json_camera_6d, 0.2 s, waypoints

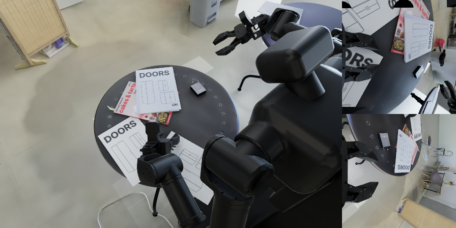R 233 -340 1263, -79 36 50, -12 -89 45, 63. L -5 102 1096, 25 -18 95, 97 -1 -26, 45. Camera 981, 0 -57 -82
{"right": {"position": [0.233, -0.340, 1.263], "rotation": [-0.604, -0.292, -0.742, -0.119, -0.887, 0.446], "gripper": 0.063}, "left": {"position": [-0.005, 0.102, 1.096], "rotation": [-0.055, -0.983, -0.173, 0.966, -0.008, -0.260], "gripper": 0.045}}

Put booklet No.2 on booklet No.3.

{"right": {"position": [0.233, -0.340, 1.263], "rotation": [-0.604, -0.293, -0.742, -0.117, -0.888, 0.446], "gripper": 0.063}, "left": {"position": [0.001, 0.106, 1.095], "rotation": [-0.055, -0.984, -0.172, 0.966, -0.008, -0.260], "gripper": 0.046}}
